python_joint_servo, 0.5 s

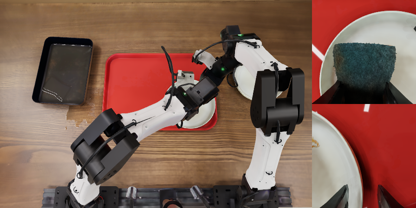R joints 5 128 91 -57 -26 -49, 392 -140 27, -10 44 -89, 78 -53 -35, 30. L joints -52 115 78 -35 -21 -45, 317 -55 60, 45 0 -89, -4 -100 -2, 39. Camera 24 26 907, 31 0 -95, -1 -100 -1
right.servo_j([0.083, 2.235, 1.595, -0.998, -0.457, -0.850])
right.gripper.move(0.030)
left.servo_j([-0.911, 2.013, 1.362, -0.610, -0.372, -0.786])
left.gripper.move(0.039)

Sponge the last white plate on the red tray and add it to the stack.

right.servo_j([0.083, 2.239, 1.599, -1.003, -0.458, -0.850])
right.gripper.move(0.000)
left.gripper.move(0.000)
